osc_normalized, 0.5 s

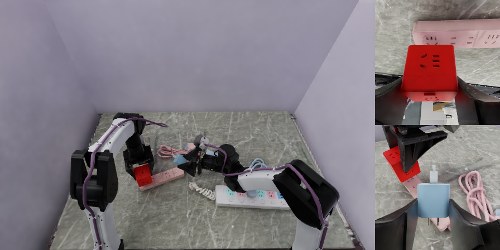R 336 83 135, 31 95 -8, 95 -31 -7, 42. L 302 244 98, -19 -7 -98, 32 -95 0, 60. Camera -74 60 823, 66 0 -75, 0 -100 0

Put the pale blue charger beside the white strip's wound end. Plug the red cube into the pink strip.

[-0.021, 0.075, -0.005, 0.007, -0.030, 0.067, 1.00, 0.000, 0.000, 0.000, 0.000, 0.000, 0.000, 0.58]
